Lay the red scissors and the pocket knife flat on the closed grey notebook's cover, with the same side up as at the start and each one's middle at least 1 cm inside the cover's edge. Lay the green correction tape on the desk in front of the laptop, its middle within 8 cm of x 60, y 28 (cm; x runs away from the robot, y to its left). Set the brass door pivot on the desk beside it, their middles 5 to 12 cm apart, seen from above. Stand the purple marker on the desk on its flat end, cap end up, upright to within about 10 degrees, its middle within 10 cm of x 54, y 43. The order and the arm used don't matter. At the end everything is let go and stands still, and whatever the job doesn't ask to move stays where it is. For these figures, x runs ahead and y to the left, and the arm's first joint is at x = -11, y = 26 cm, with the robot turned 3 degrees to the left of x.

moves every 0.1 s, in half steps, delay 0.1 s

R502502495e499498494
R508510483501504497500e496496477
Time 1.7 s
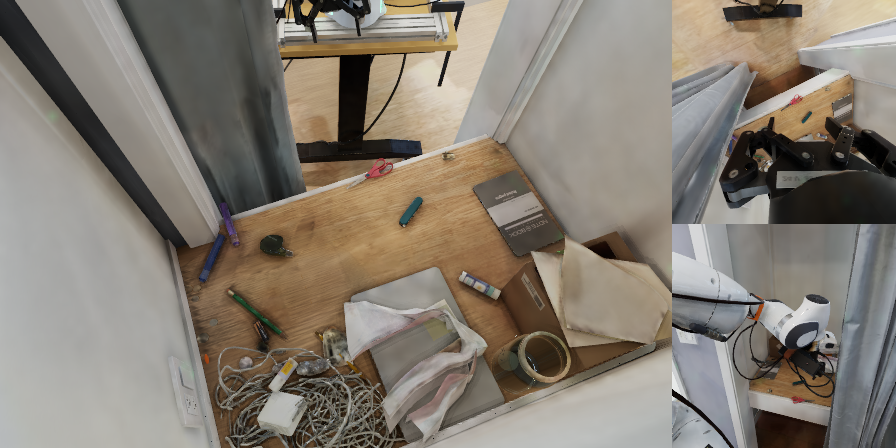C564 R500670441520596481598479496088e507575566

R517524464505510496500e493492450
R529540439507516492500e492490418
R540558414510522493500e495490382
R547576391513528494500e504492349
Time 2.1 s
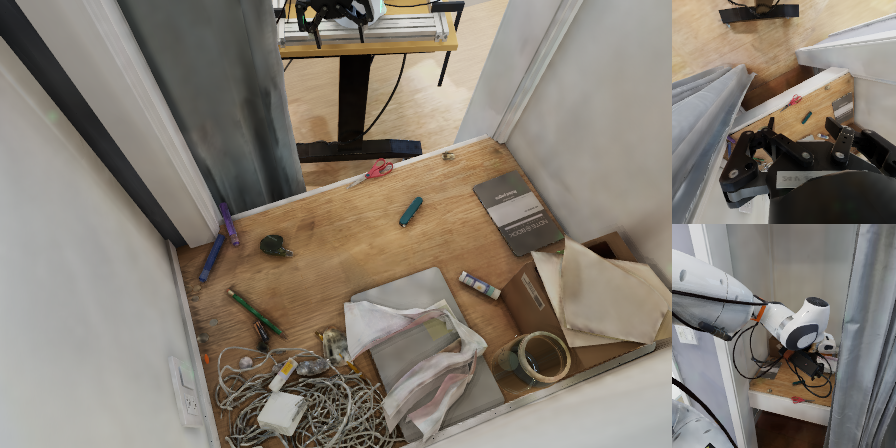C564 R504674437521596483597477491088e507574559

R553596375516534497500e519502323
R557616364516538502500e539514305
R559632359516542506500e564530296
R561646358513542514500e588550296
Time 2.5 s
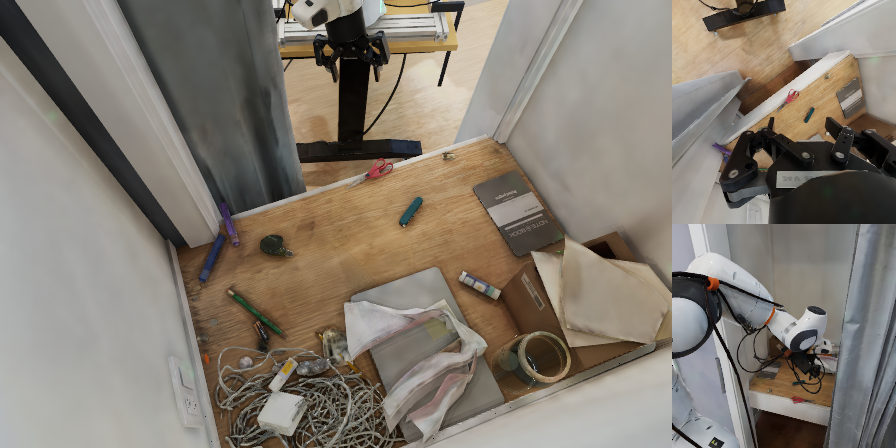C564 R512689422519597486594477473088e511575538

R565654361508542518500e611570303
R566656363503540525500e636588320
R563650367497538532500e656606344
R561642372491534535500e665620369
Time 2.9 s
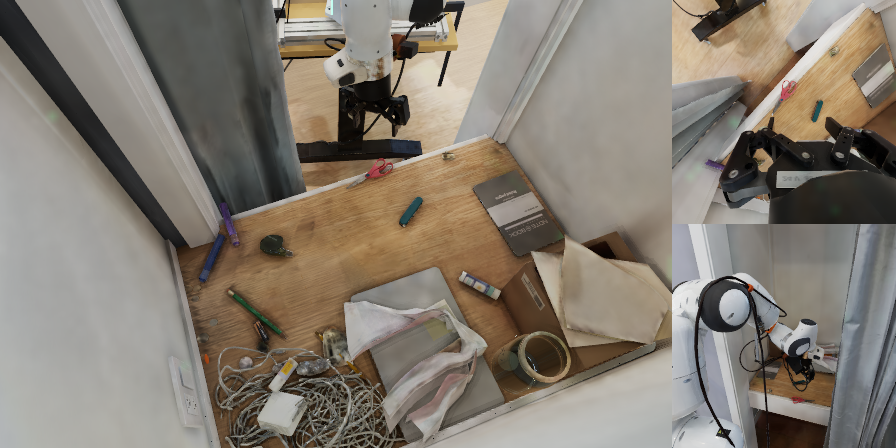C564 R522709408511599488589485457088e523582516

R560626379485530535500e667630399
R558610386481524535500e662634425
R559592397475518533500e649632451
R557572407474514529500e631624470
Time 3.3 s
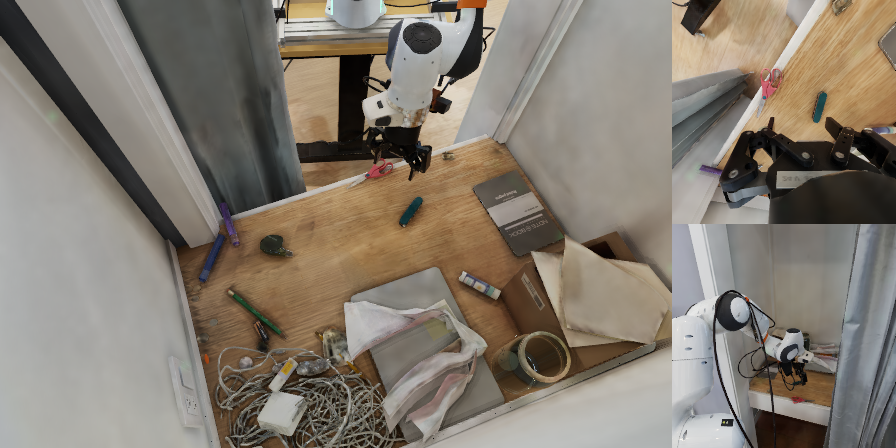C564 R533728395493598483584496446088e544597502

R552554420474510525500e609610484
R542538433478508519500e584590493
R526522446483506512500e557566496
R511508460488504508500e533542496
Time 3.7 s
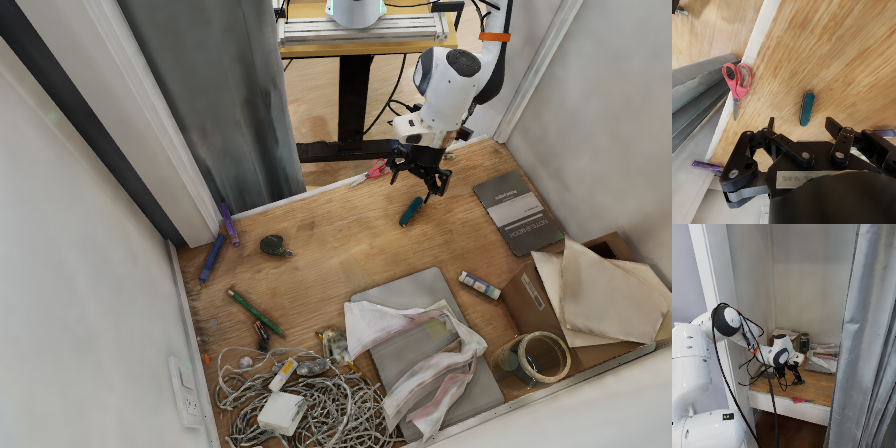C564 R542737387481594473582500443088e559611499

R499498470493504503500
R496492477495504502500
R499490483
R501492487
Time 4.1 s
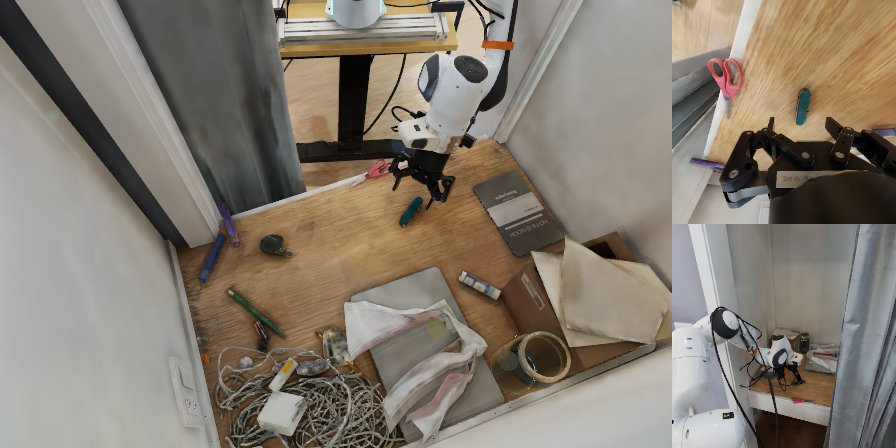C564 R542739384478593471582501442088e563615499

R504496489
R503498492
R502500495
hold
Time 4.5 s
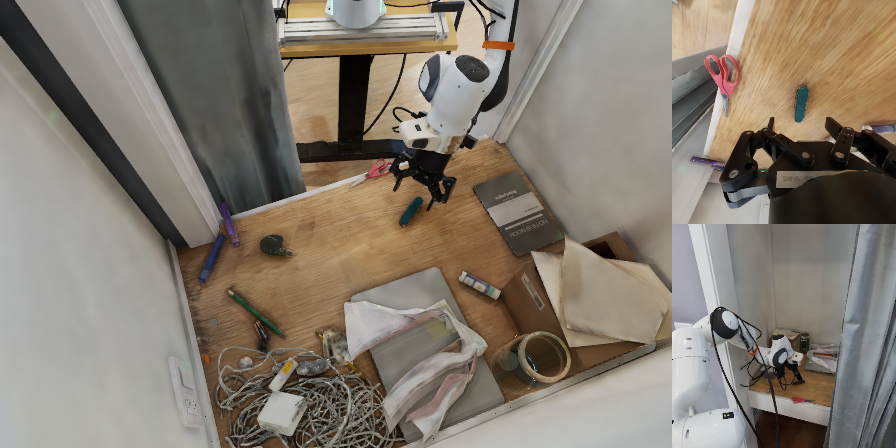C564 R543738383478593469581500441088e563616499

hold
hold
hold
hold
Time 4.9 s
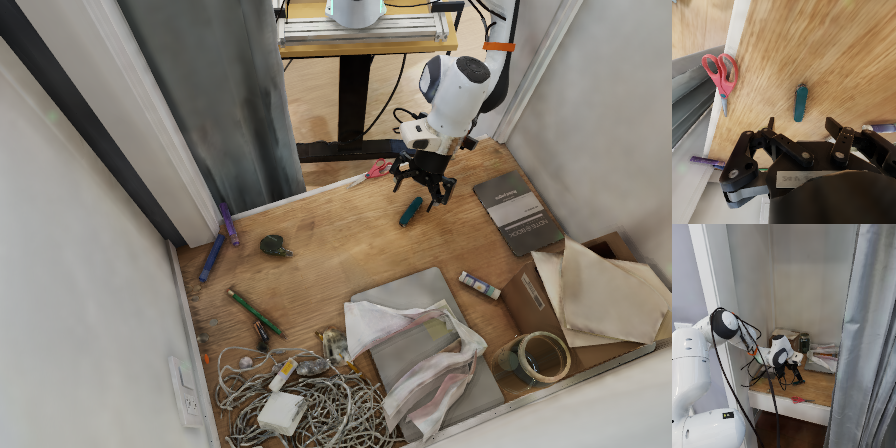C564 R542738382477592469581500441088e564616499

hold
R503506501502498499486
R502512499502498499486
R502514499502498499489
R503520497501498497484
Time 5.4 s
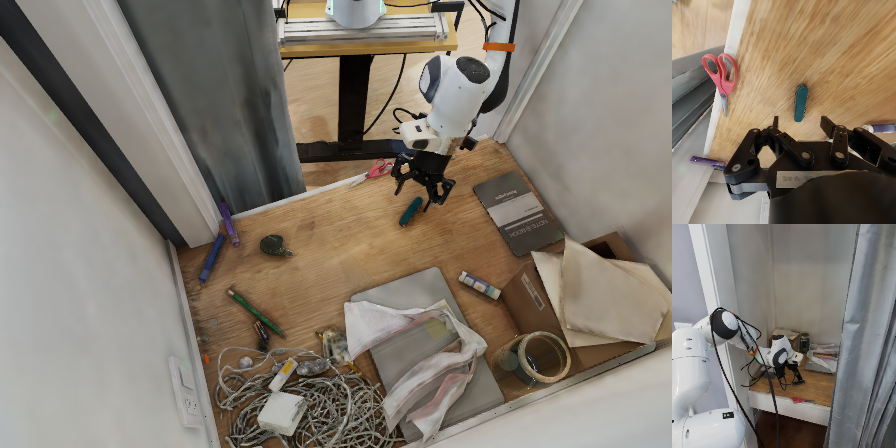C564 R542738382477592469581501441074e564617499

R505522496501498497485
R506522495501498497489
R506522493501498497488
R505524491501498497491
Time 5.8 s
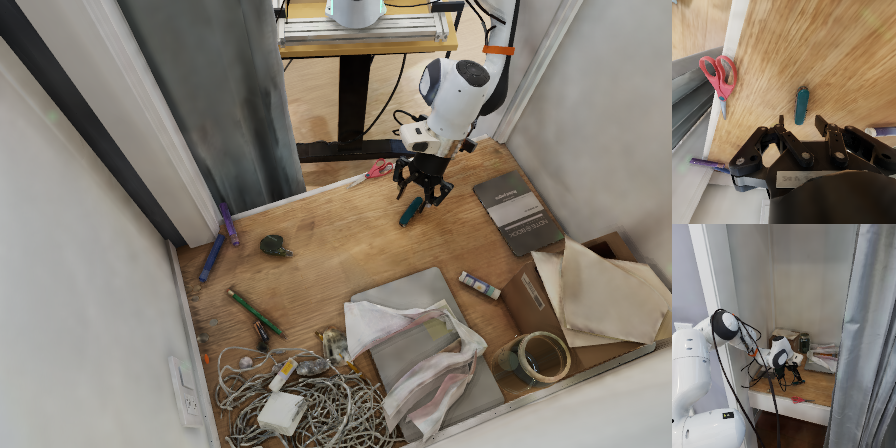C564 R543740382477592470581501441059e564618498

R503522492501498497491
R503522492
R504524494
R504522494
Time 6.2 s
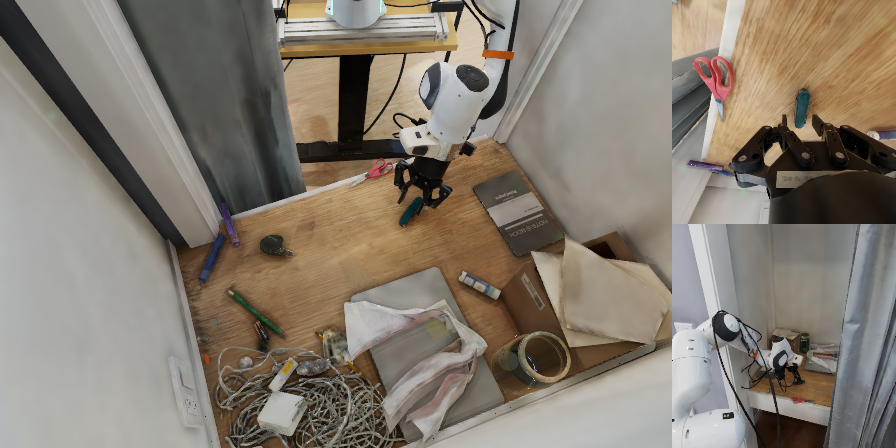C564 R542743382477593470581501441049e564620497

R504522494
R504524494
R503522492
R503522492
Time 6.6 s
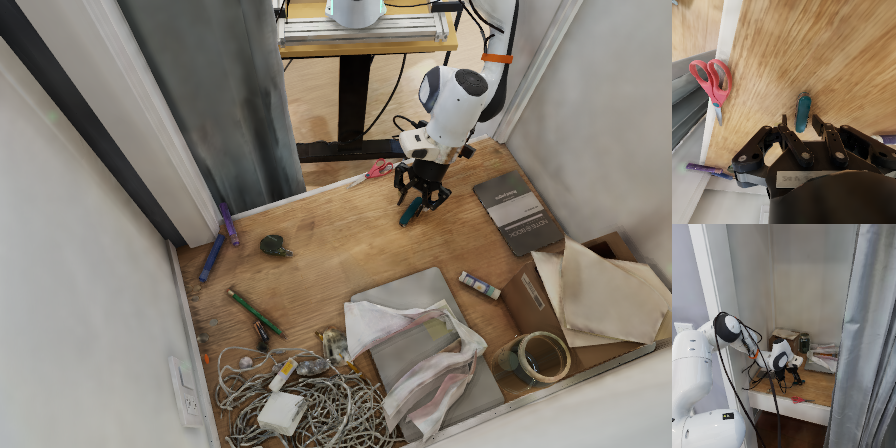C564 R543745382477593471581502441049e565621497

R503522492
R503520492
R505522491
R504522489497496497500
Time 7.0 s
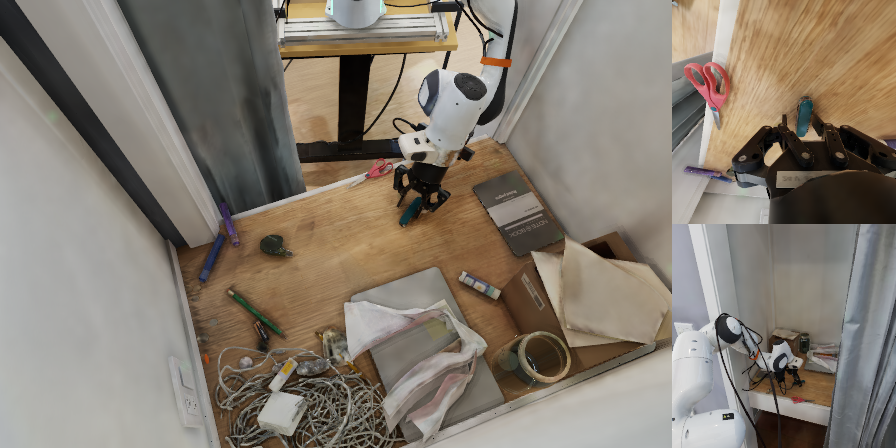C564 R543748383477593471581502441049e565623496

R502522490
R503528492
R502532495
R500500500500500500500
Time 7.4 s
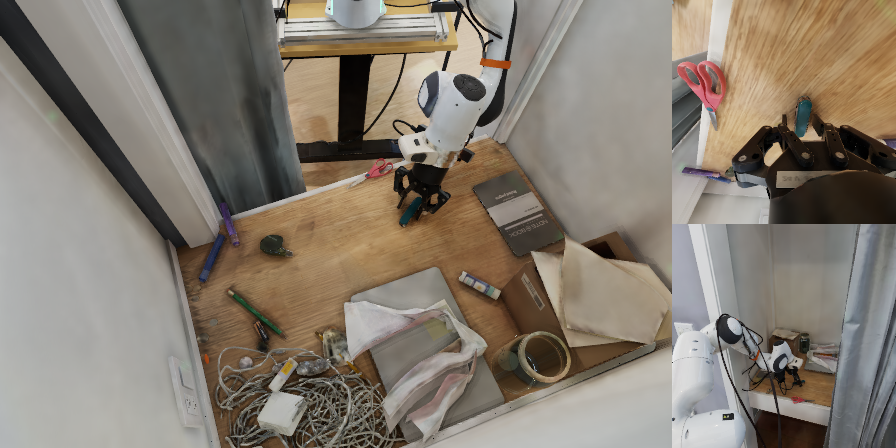C564 R543748382477593470581501441049e565623495

R500500500
hold
hold
R500498500500500500460
R500496500500500500460
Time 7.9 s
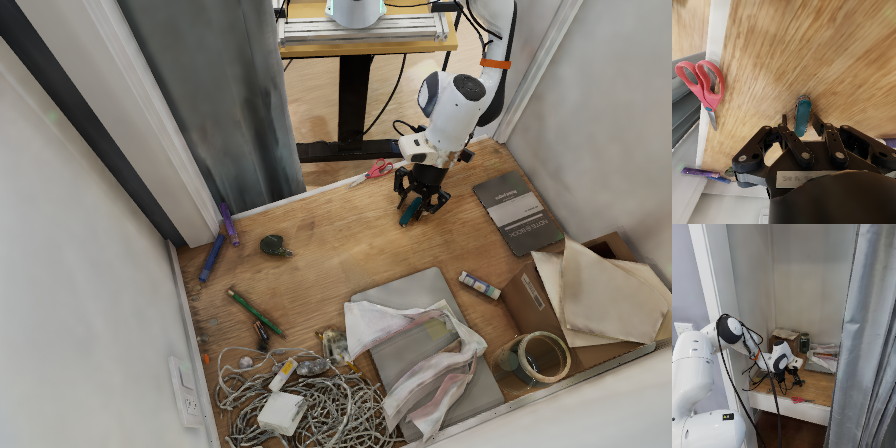C564 R543748381477593470581501441046e564623495

R499496503500500500460
R497498503500500500463
R498500505502500499472
R498500505502500499477
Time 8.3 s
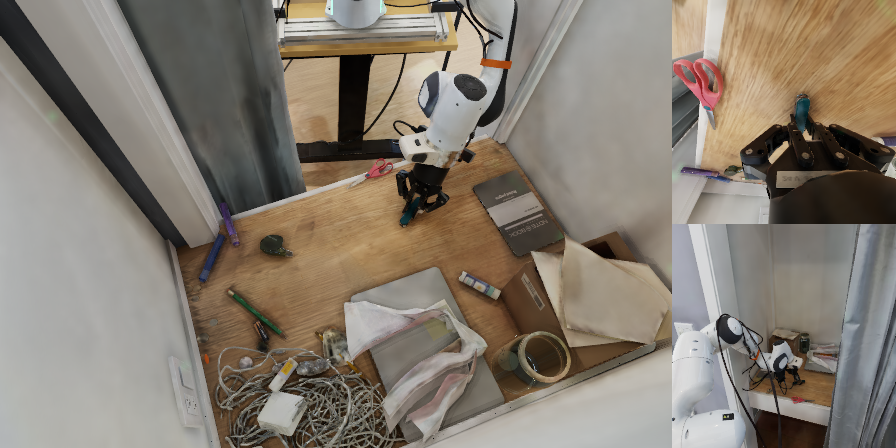C564 R543747381477593470581500441023e564623495

R498500505502500499477
R498500505502500499477
R498500505
R498500505
R498500505
R498500505
R498500505
R498500505
R498500505
R500500504
R500500504
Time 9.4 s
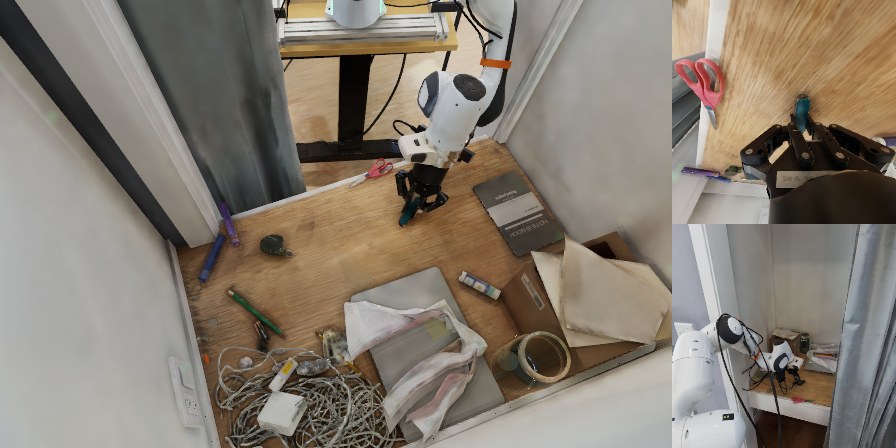C564 R543747381477593470581501441023e564623495

R502480504
R503460503
R514434498500490500490
R526414495498482501490
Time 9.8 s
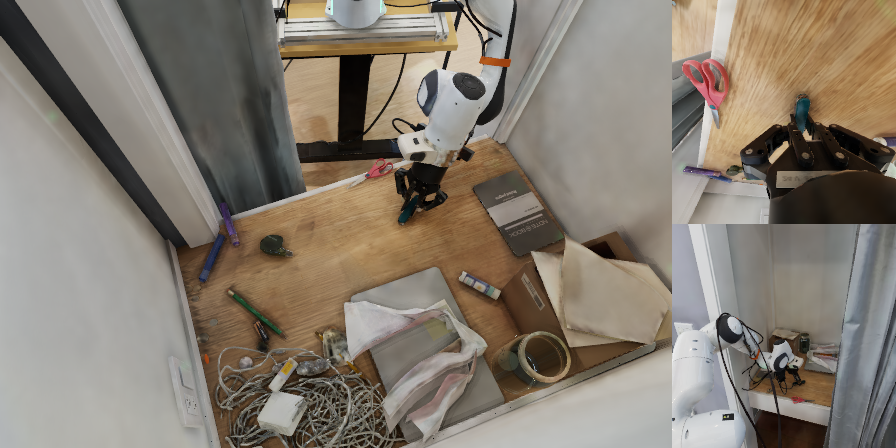C564 R542746382477593471581501441023e564621496

R542418492498470501490
R555432495498458501490
R561454494500450500490
R565474493498446501490
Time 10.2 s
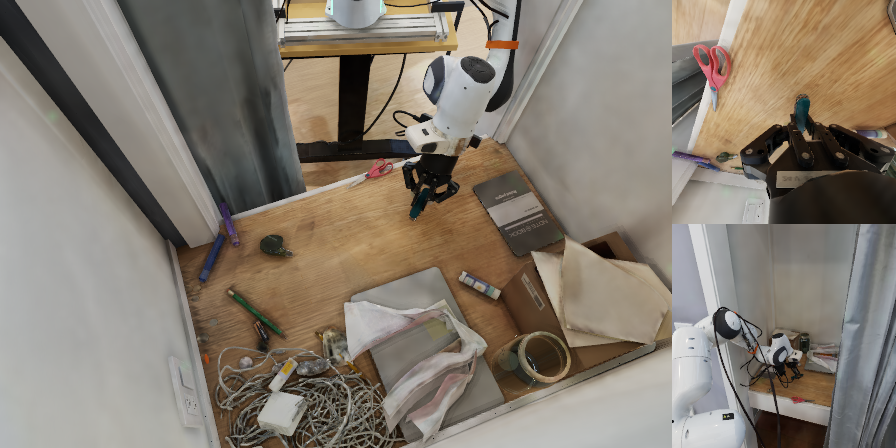C564 R549736381483593468589501455023e561614498

R567484488496444500490
R564488482496444500490
R562490481496444500490
R562488477496442500490
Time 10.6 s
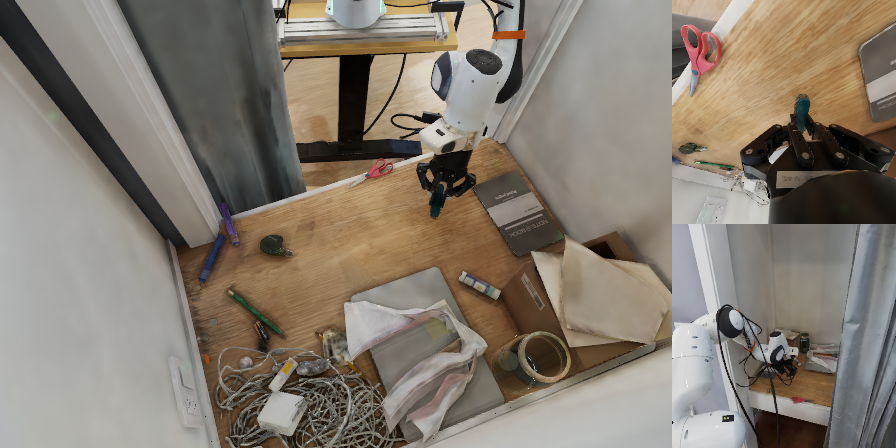C564 R558735381491594466597501477023e558611498

R565488473493442499490
R566488470493442499490
R565490469493444499490
R565492469494444501490
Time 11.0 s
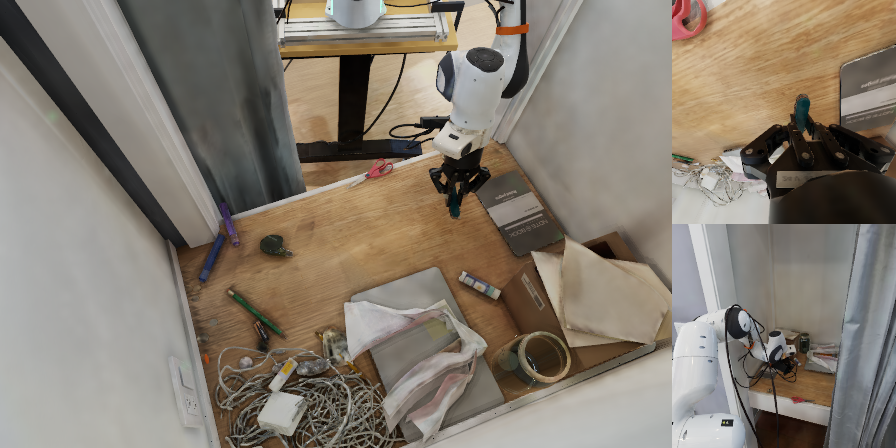C564 R568734380502594466600500506023e552609495

R562496468494444501490
R562498468494444501490
R563502469496446500490
R561504470496446500490
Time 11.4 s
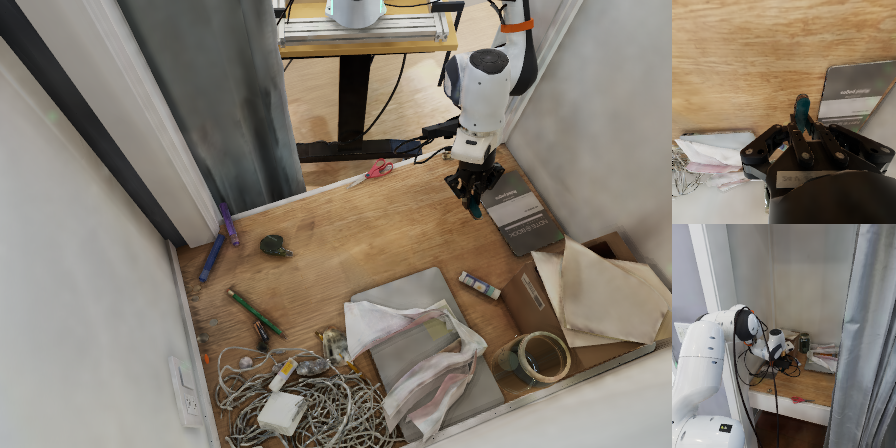C564 R578733378512594467594499533023e547609492

R562508472497446499490
R564512471498446501490
R563518469498446501490
R565524469498446501490
